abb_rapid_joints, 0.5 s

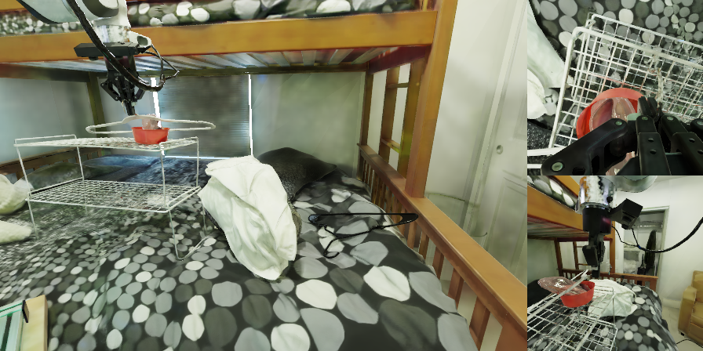R joints 46 -6 0 -107 -1 107 -10, 392 398 453, 7 5 -100, -83 56 -3, 5. Camera 228 -480 502, 56 77 -30, 80 -60 -1
MoveAbsJ [45.5,-5.9,0.3,-107.1,-1.1,107.2,-10.2], vmax, fine, tool0;
g_MoveTo 4.8;

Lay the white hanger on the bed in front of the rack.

MoveAbsJ [46.4,5.8,1.0,-80.3,-1.2,90.4,-8.8], vmax, fine, tool0;
g_MoveTo 0.1;
